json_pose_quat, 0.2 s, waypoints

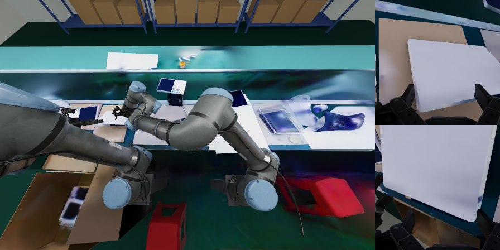R 407 455 89, -32 59 -74, -14 -81 -58, 88. L 417 629 80, 52 -42 -75, -16 -91 39, 88. Camera 67 0 771, 42 1 -91, 1 -100 -1
{"right": {"position": [0.407, 0.455, 0.089], "rotation": [0.312, -0.933, 0.018, 0.179], "gripper": 0.088}, "left": {"position": [0.417, 0.629, 0.080], "rotation": [0.216, 0.934, -0.022, 0.284], "gripper": 0.088}}

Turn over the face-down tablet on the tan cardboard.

{"right": {"position": [0.418, 0.456, 0.121], "rotation": [0.312, -0.910, 0.047, 0.269]}, "left": {"position": [0.424, 0.627, 0.109], "rotation": [0.218, 0.934, -0.021, 0.282]}}
